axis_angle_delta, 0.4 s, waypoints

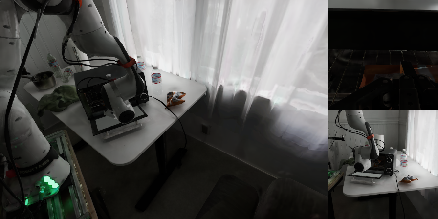R 384 310 129, 14 98 -14, 99 -13 1, 0. Camera 178 -563 647, 41 65 -63, 82 -57 -6

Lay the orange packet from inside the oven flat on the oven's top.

position: -0.4 -1.1 -0.7; rotation: -0.70 0.40 0.59 1.7; gripper: 0.0
